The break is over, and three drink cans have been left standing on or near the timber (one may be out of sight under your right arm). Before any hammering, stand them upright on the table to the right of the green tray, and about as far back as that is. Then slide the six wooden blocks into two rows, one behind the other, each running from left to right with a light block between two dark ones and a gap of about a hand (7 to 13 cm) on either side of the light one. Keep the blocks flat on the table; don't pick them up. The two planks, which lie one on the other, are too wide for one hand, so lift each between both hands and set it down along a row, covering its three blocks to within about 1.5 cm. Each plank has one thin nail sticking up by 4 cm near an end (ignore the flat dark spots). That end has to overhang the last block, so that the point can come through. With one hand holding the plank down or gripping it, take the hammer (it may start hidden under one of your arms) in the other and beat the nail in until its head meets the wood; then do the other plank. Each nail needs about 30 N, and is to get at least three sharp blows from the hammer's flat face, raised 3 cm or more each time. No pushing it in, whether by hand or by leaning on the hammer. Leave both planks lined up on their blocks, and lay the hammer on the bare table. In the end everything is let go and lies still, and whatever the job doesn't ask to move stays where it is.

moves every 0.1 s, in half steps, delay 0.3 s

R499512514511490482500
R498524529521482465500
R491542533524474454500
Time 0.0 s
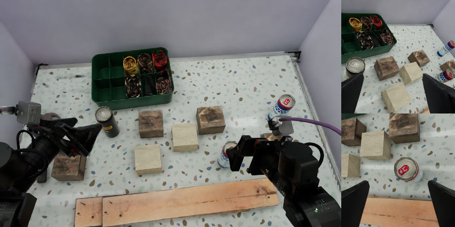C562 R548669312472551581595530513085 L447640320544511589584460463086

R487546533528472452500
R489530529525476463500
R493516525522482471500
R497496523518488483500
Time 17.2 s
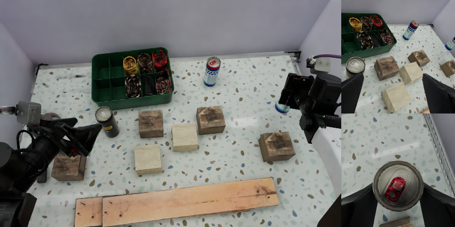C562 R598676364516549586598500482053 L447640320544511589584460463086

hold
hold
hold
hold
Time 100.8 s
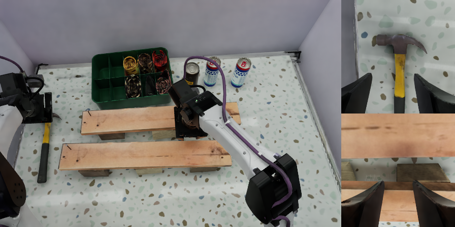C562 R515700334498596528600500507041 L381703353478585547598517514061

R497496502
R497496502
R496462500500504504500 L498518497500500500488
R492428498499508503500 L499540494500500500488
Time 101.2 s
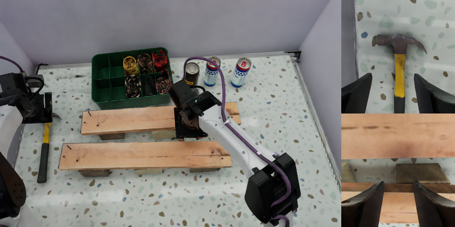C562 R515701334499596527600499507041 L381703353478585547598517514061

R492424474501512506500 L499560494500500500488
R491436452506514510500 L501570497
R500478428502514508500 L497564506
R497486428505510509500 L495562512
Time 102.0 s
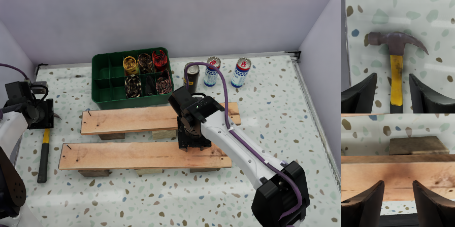C562 R517698322503598520600496503041 L382711352478585548597517514046

R495522499 L500538500
R495522499 L501540497
R495520499 L501536495493500500500
R495522499 L501524495
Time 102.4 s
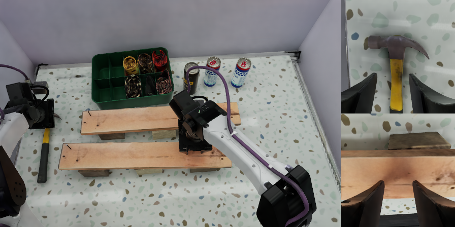C562 R518698321502598521600497502041 L381711353478584549597517514046

R495520499 L500506500
R495522499
R495522499
R495522499
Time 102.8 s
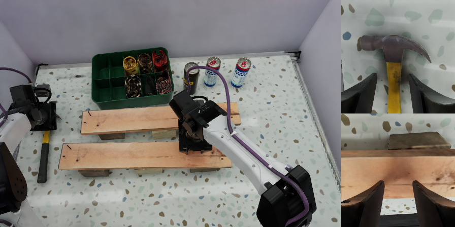C562 R518698321502598521600497502041 L381716353478585547598517514046

R495522499
R496522498
R496522498
R496522498
R496522498
R496522498 L498502501500500500460
R496522498 L498502501500500500460
R495522499 L498500501500500500467
R495522499 L498498501501500502482
R495522499 L498498501501500502482
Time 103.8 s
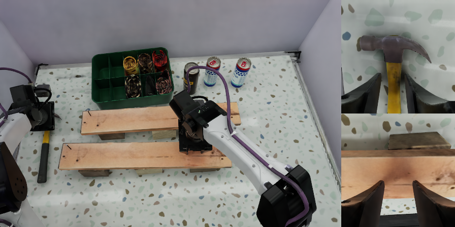C562 R518698321502598521600497502041 L382716353479586547598517514026

R495522499 L498498501501500502482
R495520499 L497472499
R495522499 L497446499
R495522499 L500404493
R495522499 L504364484
R496522498 L506338478506500503490
R495520499 L507316475512500505490
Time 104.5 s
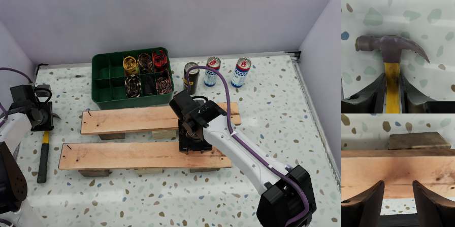C562 R518698321502598521600497502041 L382716352479586546598516514019

R495520499 L506320478517500506490
R495522499 L508340482517500506490
R495522499 L505384488515500505490
R496522498 L502418492512500505490
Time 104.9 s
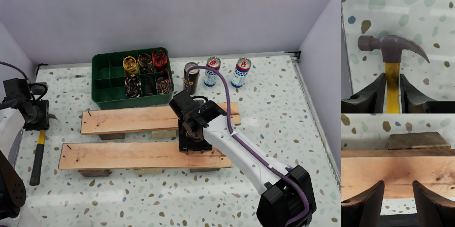C562 R518698321502598521600497502041 L383705347481589541598515513019

R496520498 L499434498512500505490
R495520499 L498434504515500505490
R495522499 L498432508516500504490
R495520499 L496432509517500506490
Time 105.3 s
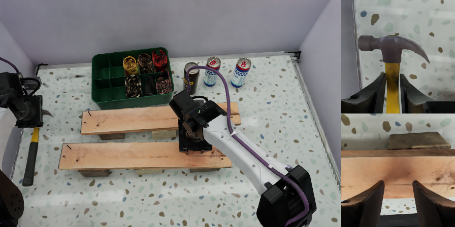C562 R518698321502598521600497502041 L384696345480589541598516513019

R496520498 L496434509516500504490
R496522498 L495442512515500505490
R496522498 L495458512512500505490
R495520499 L500486507
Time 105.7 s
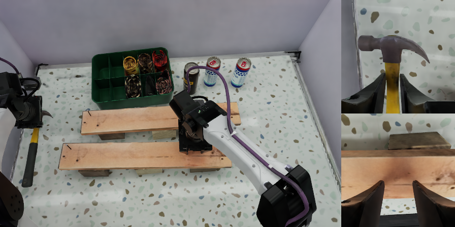C562 R518698321502598521600497502041 L384694344480589542598516513019

R496522498 L500510500
R495522499 L500518500
R495520499 L500518500
R495522499 L500518500
